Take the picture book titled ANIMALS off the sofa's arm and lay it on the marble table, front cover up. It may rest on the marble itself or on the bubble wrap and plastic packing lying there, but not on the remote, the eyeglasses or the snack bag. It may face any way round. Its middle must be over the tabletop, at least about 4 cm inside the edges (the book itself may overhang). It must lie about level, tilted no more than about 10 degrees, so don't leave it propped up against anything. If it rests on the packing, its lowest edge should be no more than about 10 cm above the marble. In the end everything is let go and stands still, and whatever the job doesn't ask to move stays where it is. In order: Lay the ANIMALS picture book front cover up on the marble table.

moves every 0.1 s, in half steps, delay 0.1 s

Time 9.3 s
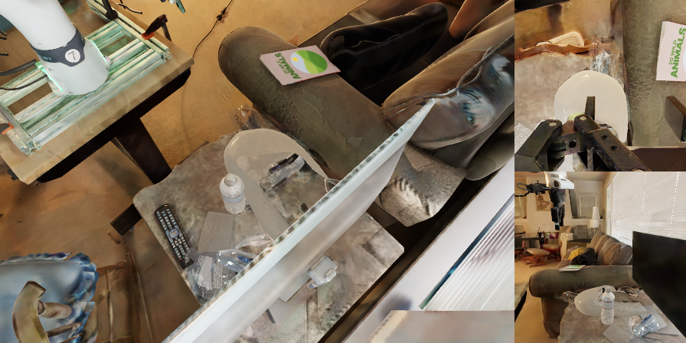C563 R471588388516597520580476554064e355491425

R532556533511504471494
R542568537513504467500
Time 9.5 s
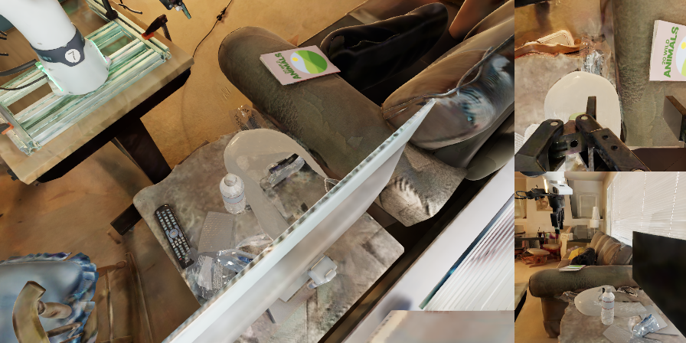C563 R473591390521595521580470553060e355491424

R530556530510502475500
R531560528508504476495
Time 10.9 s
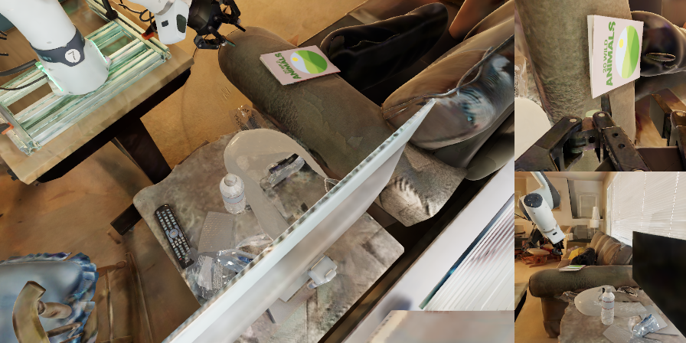C563 R490623408562571534561429537040e384488407

R550548514507504481500
R548542511505504479500
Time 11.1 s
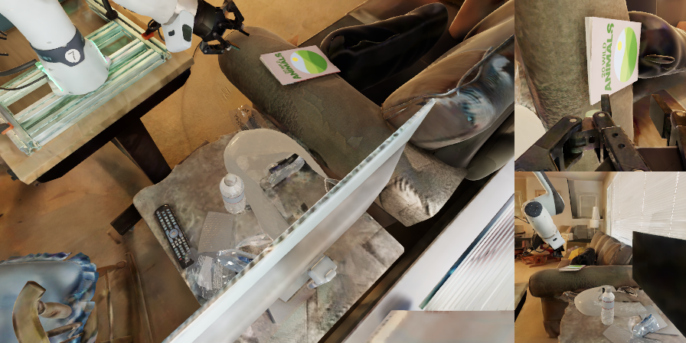C563 R492627411565568535558426535040e391489405

R541540506504504480500
R537534502504504483500
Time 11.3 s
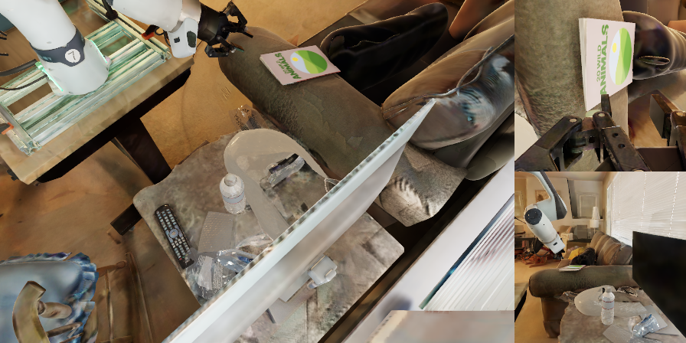C563 R494630413568564536555423533040e396491404

R530522497502504487500
R526518496502504490494
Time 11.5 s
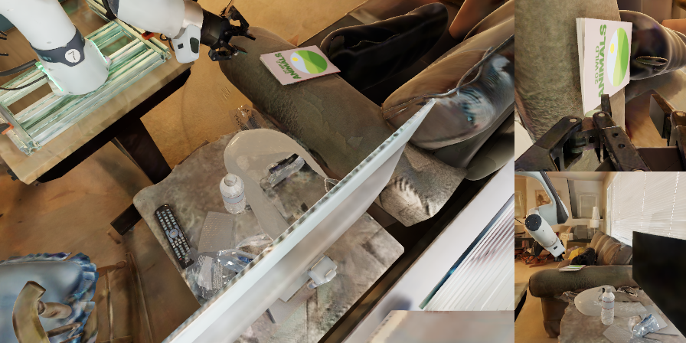C563 R496633414570561537552421532040e400492403

R526512496502504490494
R524512497502504490500
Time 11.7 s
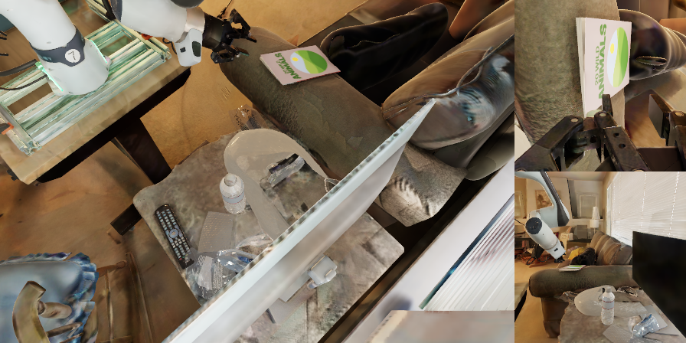C563 R497634414571560537551420531036e402493402

R521514497502506490500
R521514497502506490500
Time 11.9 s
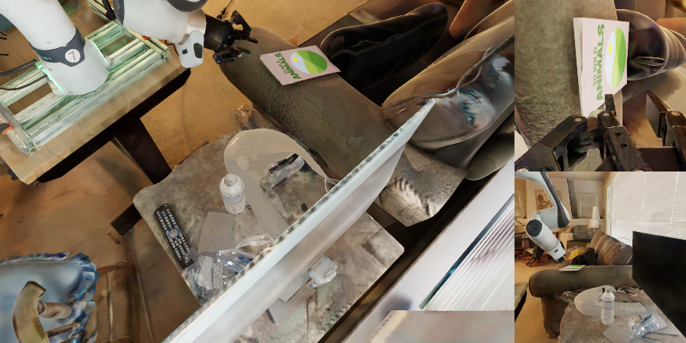C563 R498635415572558537550419530034e404494401

R520514495500504492500
R517510492499504493500
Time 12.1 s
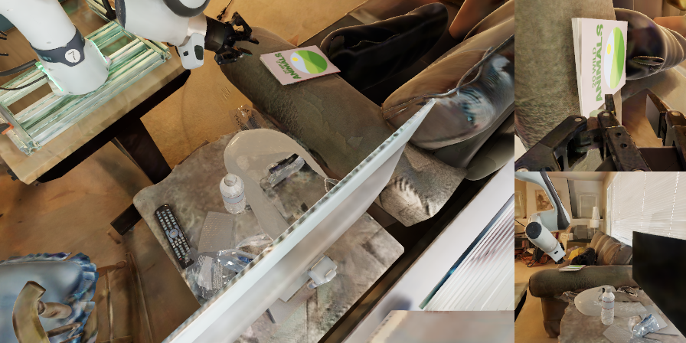C563 R499636415573557537549418529034e405494401

R516506491499504493500
R513502491497504494500
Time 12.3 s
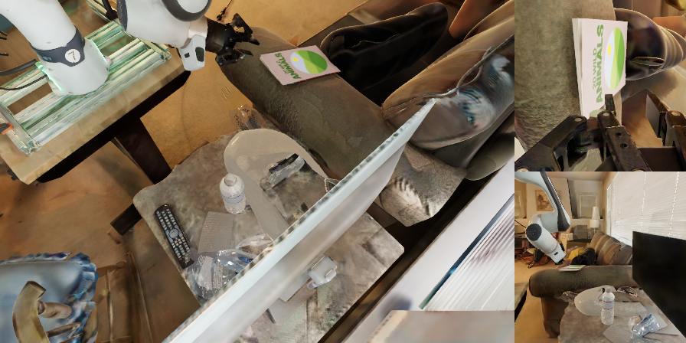C563 R499637416574556537548417529034e407495401

R512498489499504496500
R510498491
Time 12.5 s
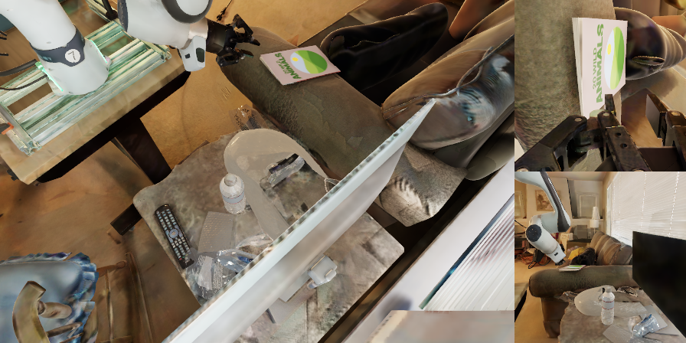C563 R499638416574556537548417529034e407495401

R510496491
R508498490
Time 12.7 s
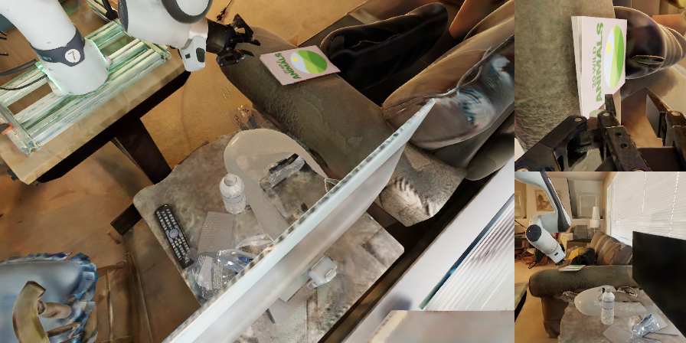C563 R500637415574556536548417529034e407495401

R505500493
R502502496
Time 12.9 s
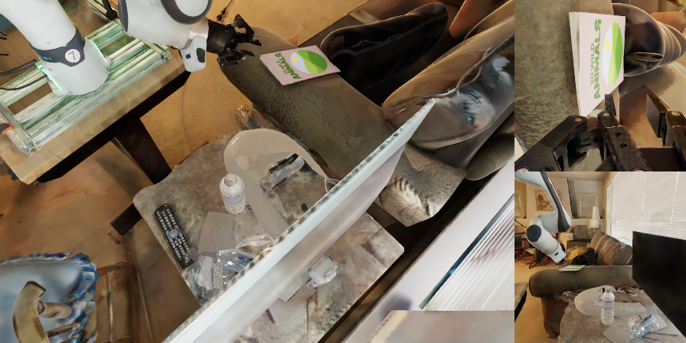C563 R501637415575555536547417529034e407495400

hold
hold
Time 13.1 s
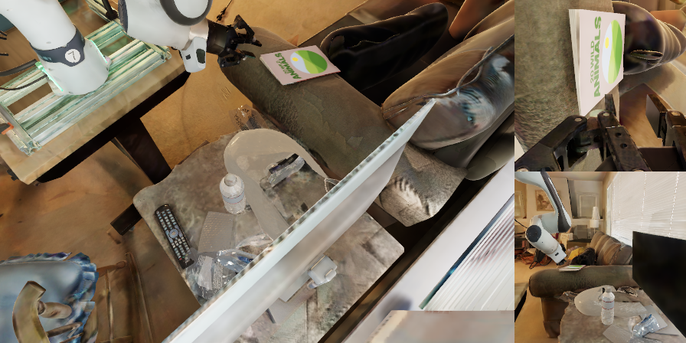C563 R501637414576555535547417529034e408496400

hold
hold
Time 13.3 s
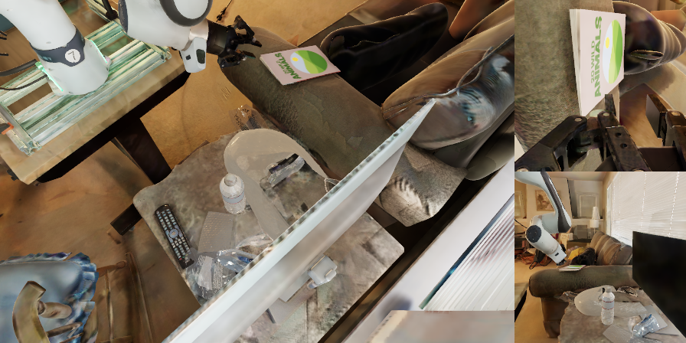C563 R501637414576555535547417529034e408496400

hold
R501512499503500494500
R504526496505500490500
R505554487509500481500
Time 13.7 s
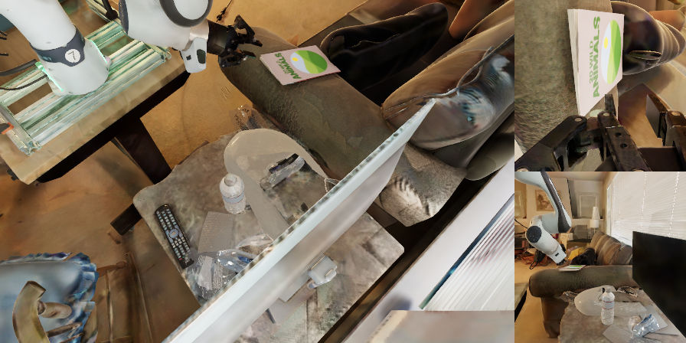C563 R501637415576554536546416528034e409496400

R504582480511500474500
R498574480509500481500
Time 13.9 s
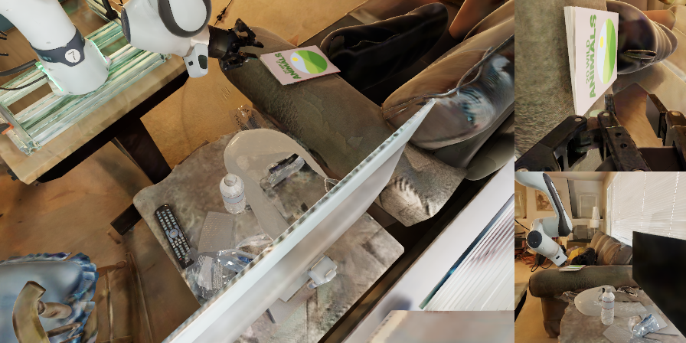C563 R503639414579548537541413526034e413499398

R498586480511500479500
R505588485513498475500
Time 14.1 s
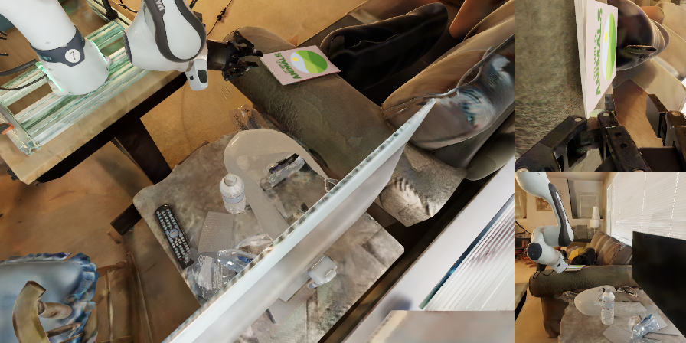C563 R502645412583542537535410524034e419504394

R510580491514496474500
R512592492516494472500
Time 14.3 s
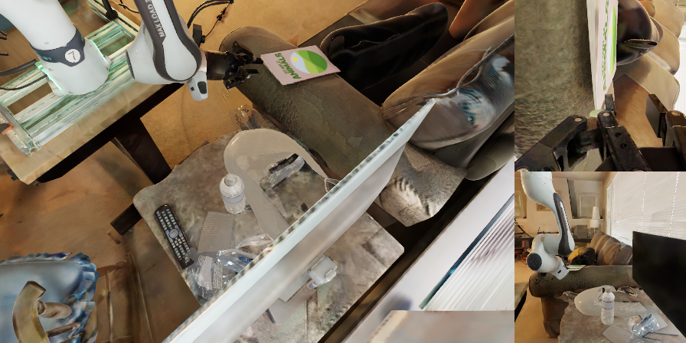C563 R503650410586535537529407521034e426510390

R514600495517492471500
R526580508512492478500
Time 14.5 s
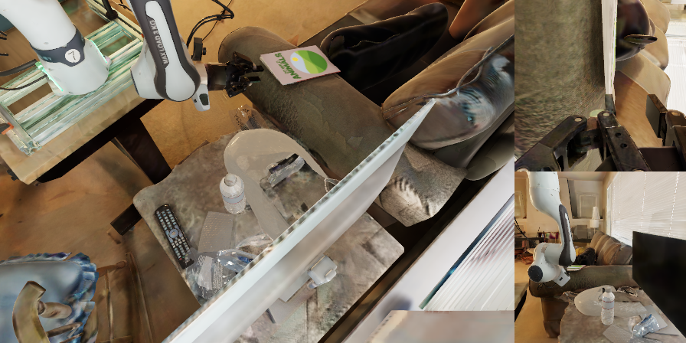C563 R504655408589527538522404518034e432518385

R536562522509492486500
R541536533507490493500
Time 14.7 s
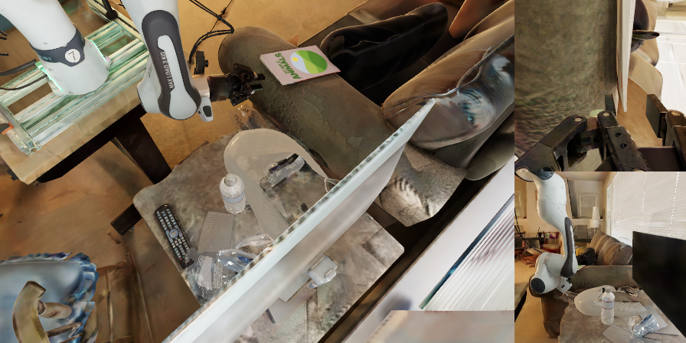C563 R506661407590521538516403516034e438527381

R545510540506488497500
R543496542504490499500
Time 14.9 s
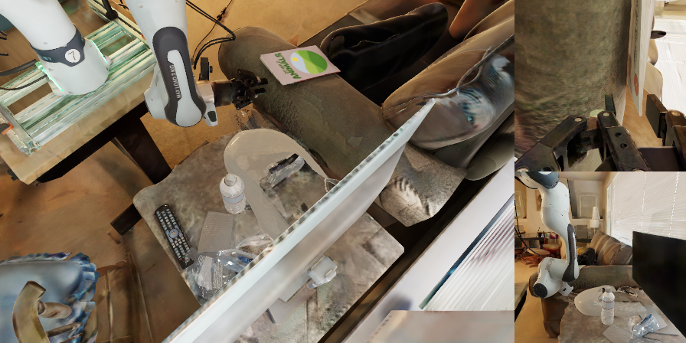C563 R510665408591518538513402515034e441533380

R538496541504490502500
R532500541504492504500
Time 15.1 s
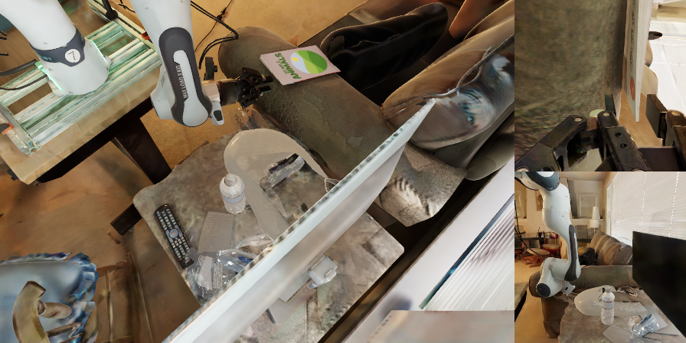C563 R512663409591516539511402515034e441533380

R529506538504494507500
R520510531502494509500
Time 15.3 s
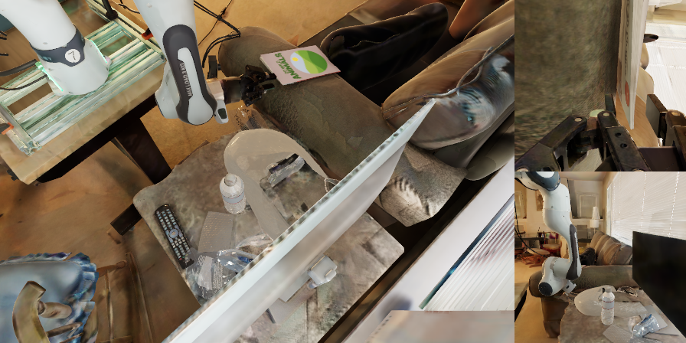C563 R515662411590515540510402515034e441533381

R517510531504496510500
R514510528504496510500
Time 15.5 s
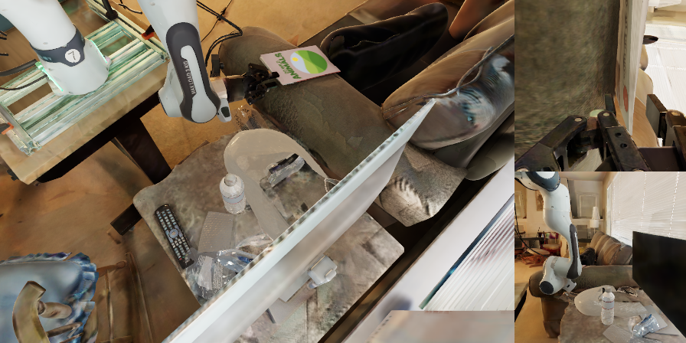C563 R517662412590515540510402515034e442533381

R517508528505496509500
R512508525505496509500
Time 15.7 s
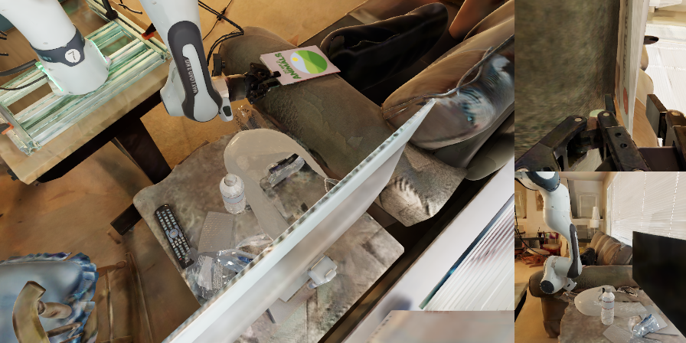C563 R518662412590515540510402516034e442533382

R512508525505496509500
R513508526504496510500
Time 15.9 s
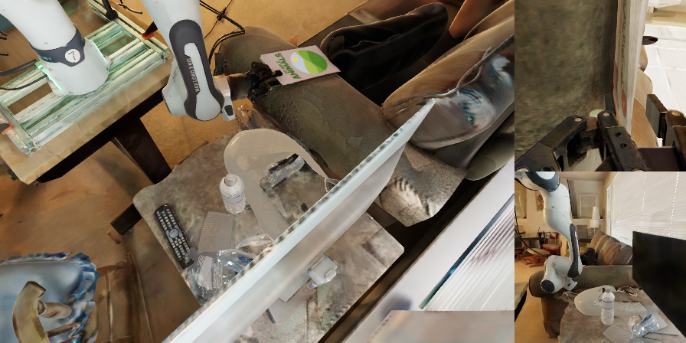C563 R519662413590515540509402515034e442533382

R514508528504496510500
R511508527504496510500
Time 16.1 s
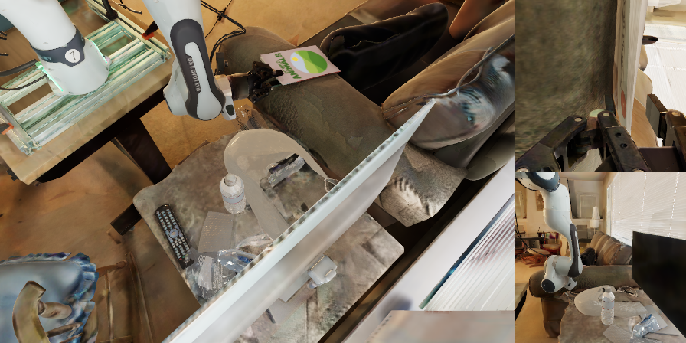C563 R520662413590515540509402516034e442534382

R506508524504496510500
R500510521504496510500
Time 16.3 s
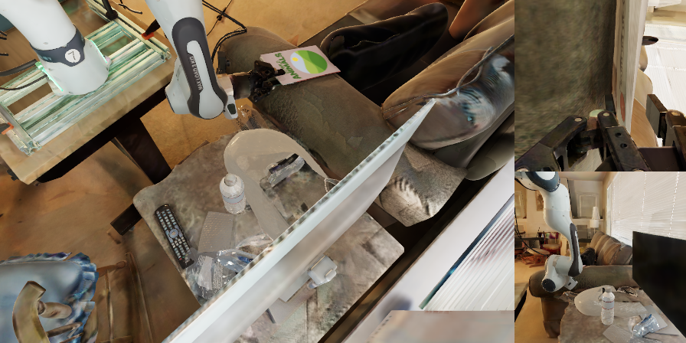C563 R521662414590515540509402516034e442534383

R499510520505496512500
R498510518507496510500
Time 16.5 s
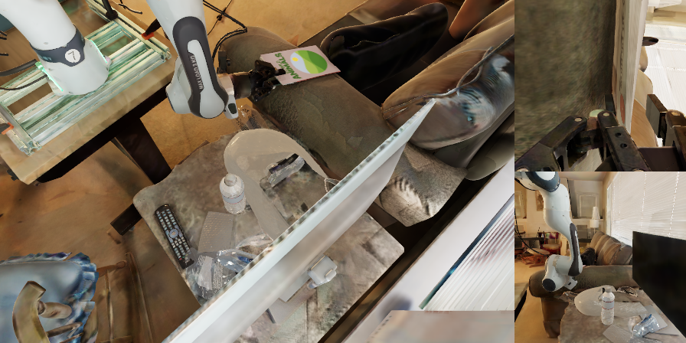C563 R521662414590515540509402516034e442534383

R498508518505496509500
R499506517504496507500
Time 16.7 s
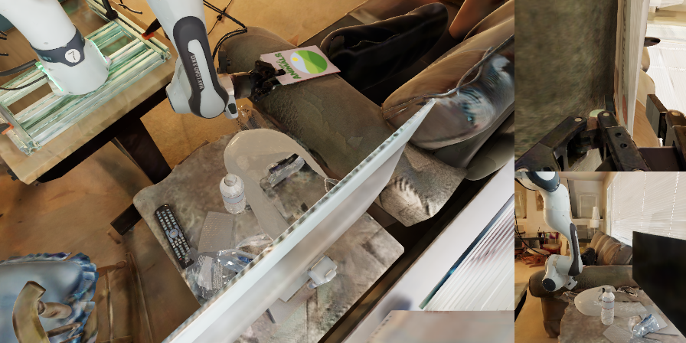C563 R521662414590516540511402515034e442534383

R499502514503496506500
R498500507
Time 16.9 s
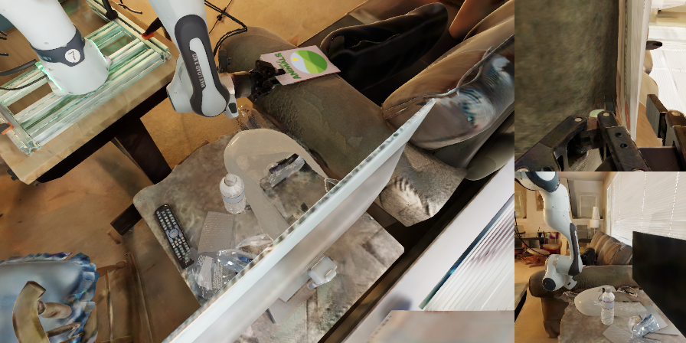C563 R521663416589517541513402514034e443534384

hold
R497496497
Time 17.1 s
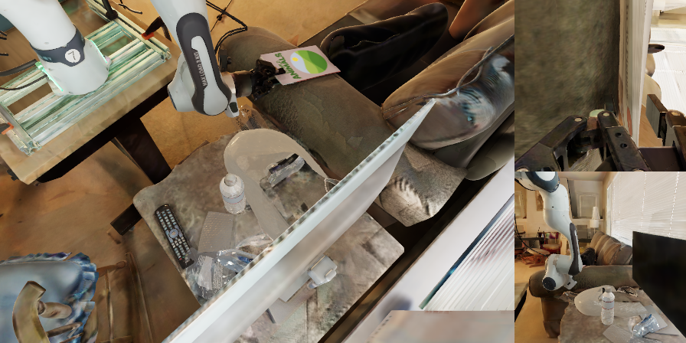C563 R521664417589518542514402513034e443534385

R497494497
R497494497
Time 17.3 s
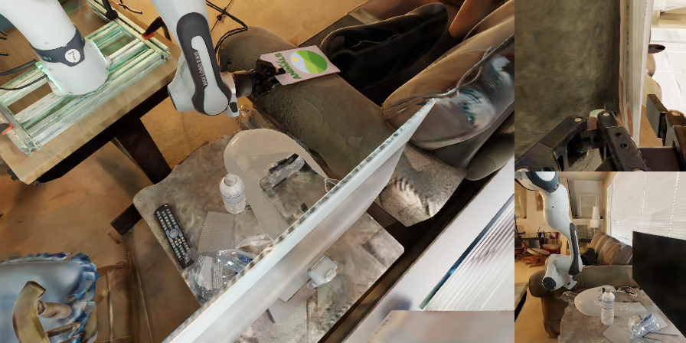C563 R521664417589518542514402513034e443533385

R497494497
R497496497
R496496498
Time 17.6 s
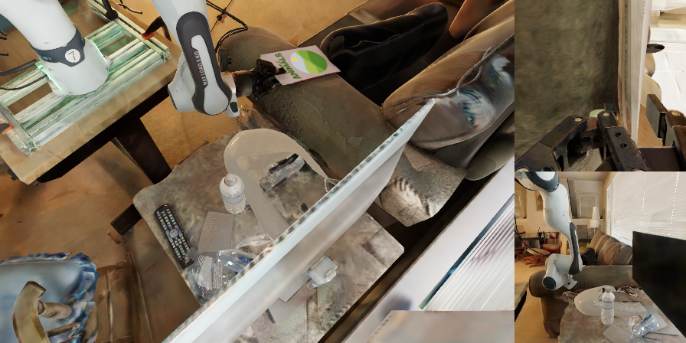C563 R522663416589518542514402513034e443533385

R496498498
R494498500
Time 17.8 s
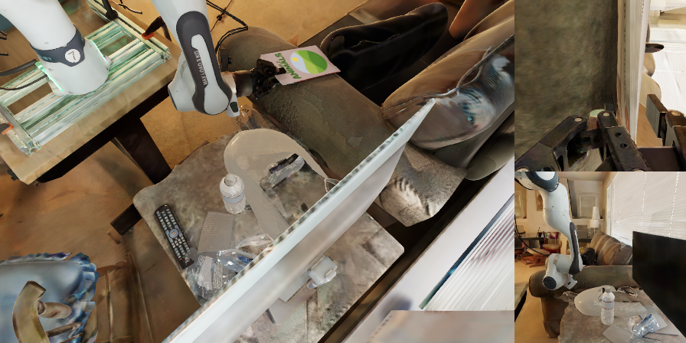C563 R522663416589518542514402514034e443533385

R494500500
R494498500
R497498500
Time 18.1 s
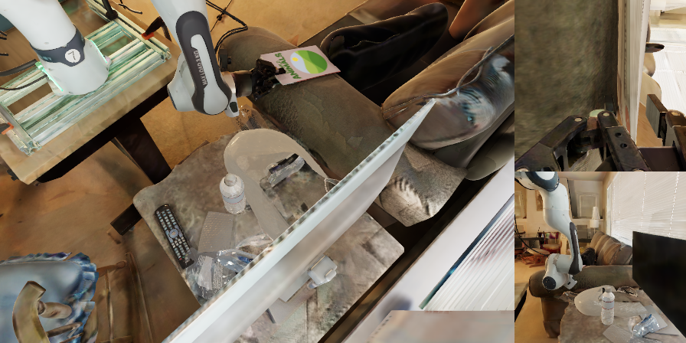C563 R521663416589519542514402514034e442533385

hold
hold
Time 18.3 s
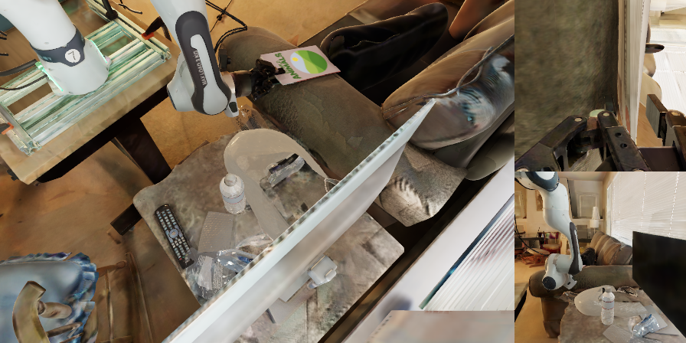C563 R521663416589519542514402514034e442533385

hold
hold
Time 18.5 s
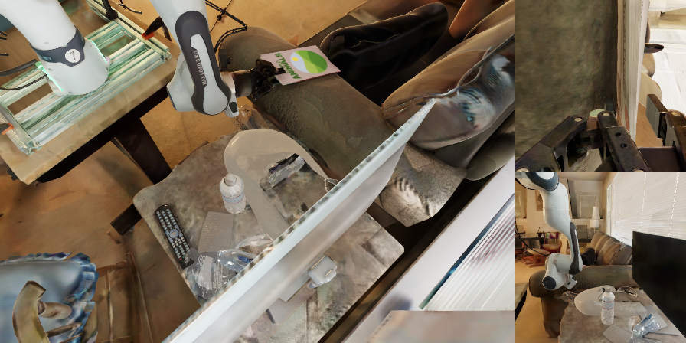C563 R521663416589519542514402514034e442533385

hold
R501500501500500500466
R501500501500500500466
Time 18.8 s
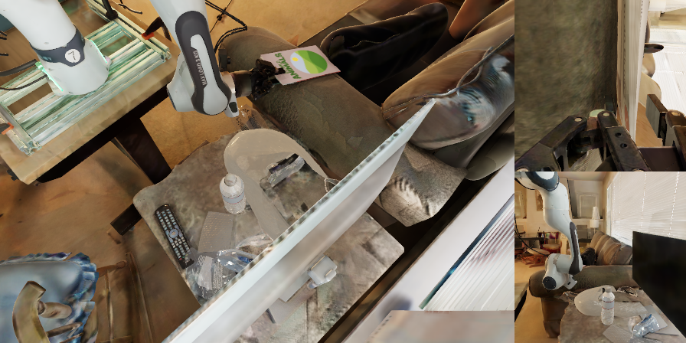C563 R521663416589519542514402514032e442533385

R501498501500500500470
R501498501500500500479
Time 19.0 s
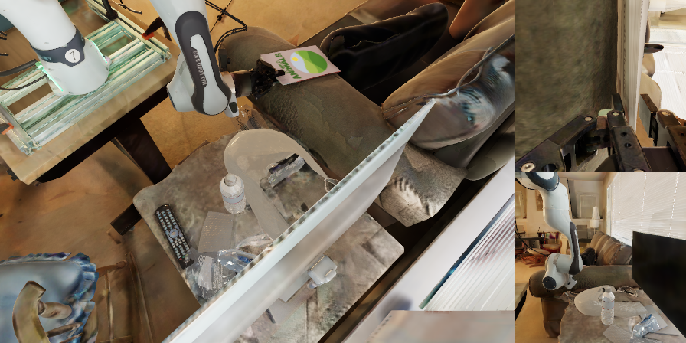C563 R521663416589519542514402514016e442533385

R501498501500500500488
R501498501500500500495
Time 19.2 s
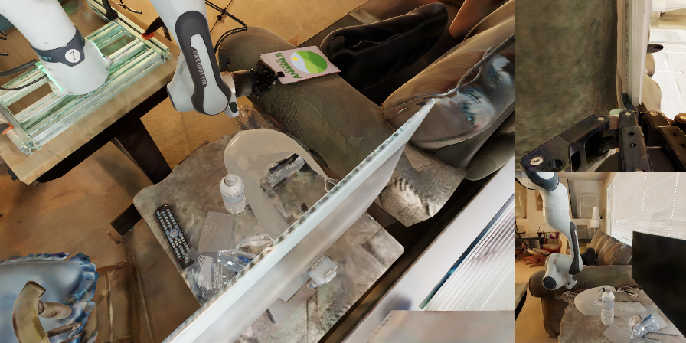C563 R521663416589519542514402514005e442533385

R501498501500500500495
R501498501500500500495
R492492497
R482486492
R468472486
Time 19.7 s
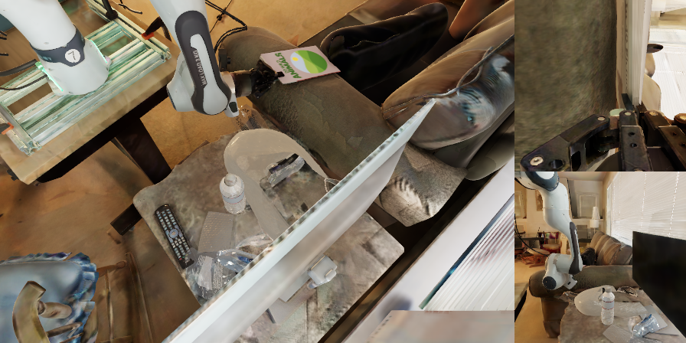C563 R521663416589519542514402514005e442532384

R456462478
R450446472501498499495
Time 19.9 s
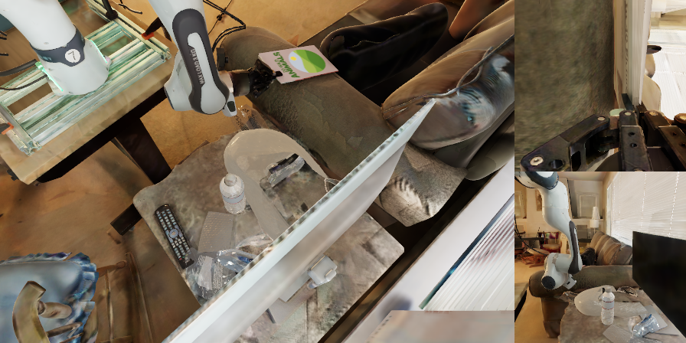C563 R519662416588519543515402514005e441531384

R445432469
R450426472504496496495
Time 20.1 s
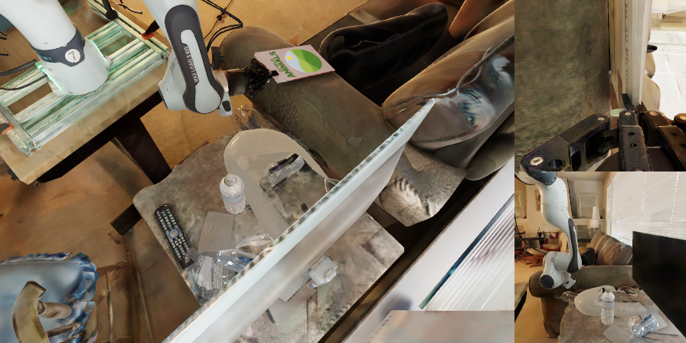C563 R514658414588520544515402514005e438526383

R456424475503496494495
R471442486503498494495
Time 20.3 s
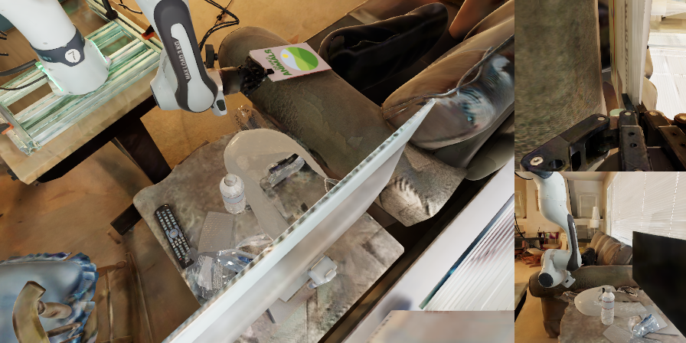C563 R512655412587520544515402514005e436523383

R485460492503500494495
R493476498503500494495
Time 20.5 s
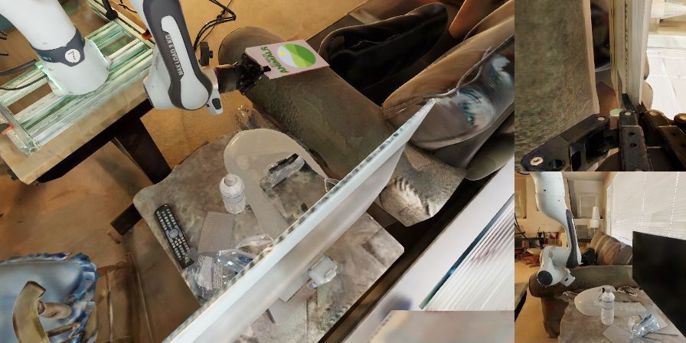C563 R509651411587520545515402514005e433520382

R497486500
R500490500
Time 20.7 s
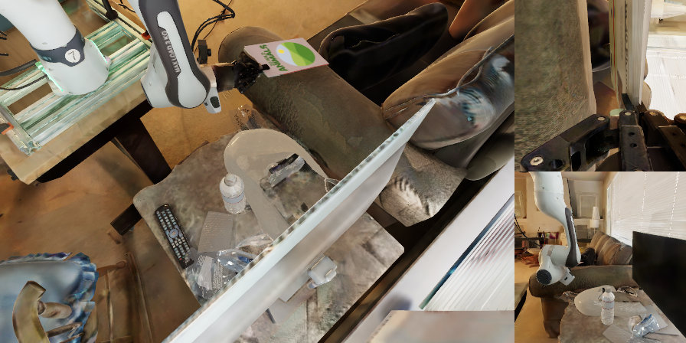C563 R509650411587520545515402514005e432519383

R503490497503500494495
R503492497
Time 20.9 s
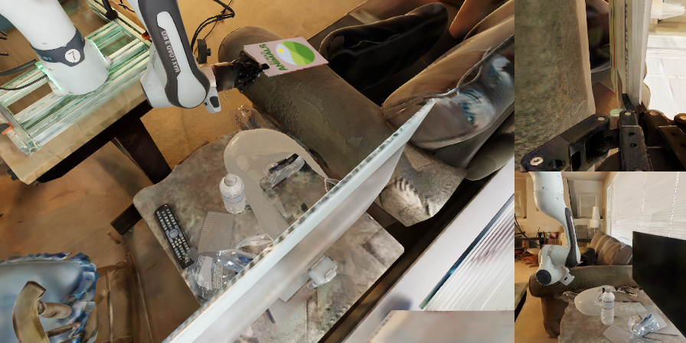C563 R509650411587519545514402514005e432519383

R503496497
hold
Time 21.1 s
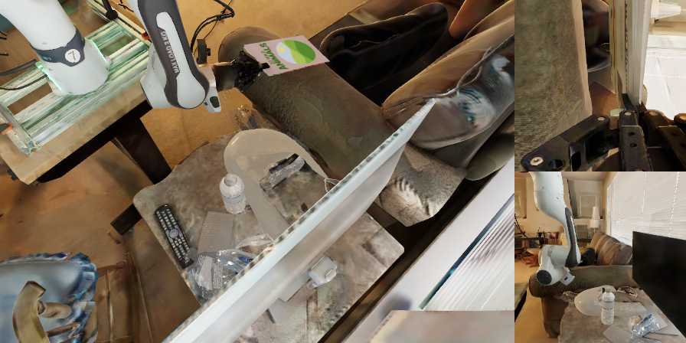C563 R509649411587518545513402513005e432519383

hold
hold
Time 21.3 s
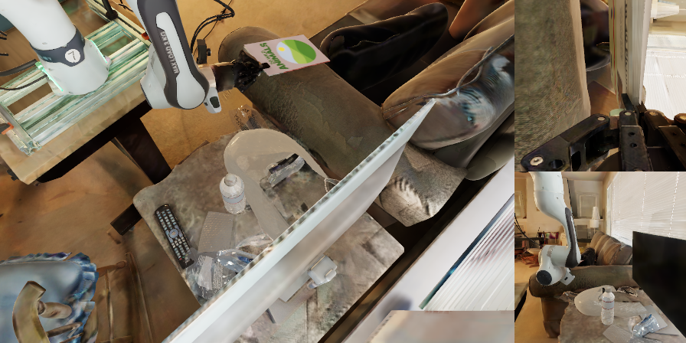C563 R509648410587517545513402513005e432519382

hold
hold
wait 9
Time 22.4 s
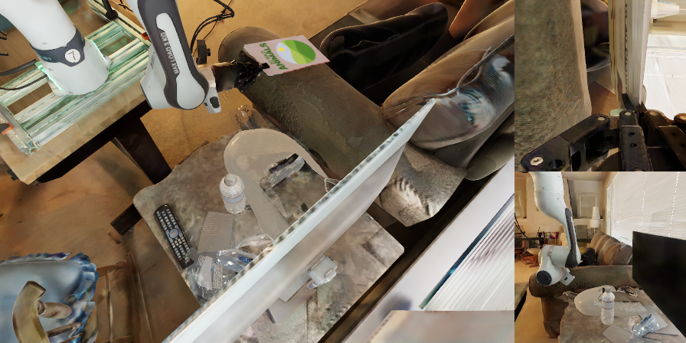C563 R509649411587517545513402513005e432519382

R489502485500496500495
R479502471500492500495
R461504449499486501495
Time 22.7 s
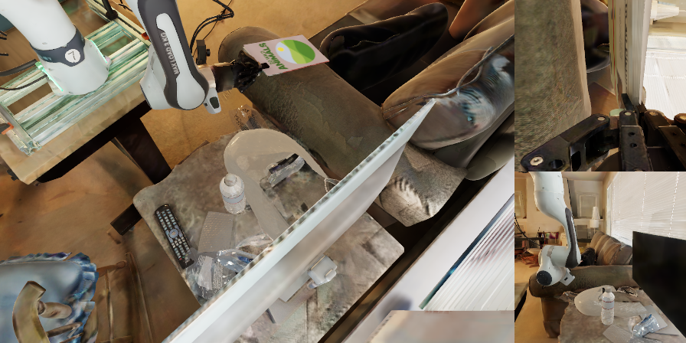C563 R508649410587517547513402513005e432519382

R451504428499484501495
R450504424500484503495
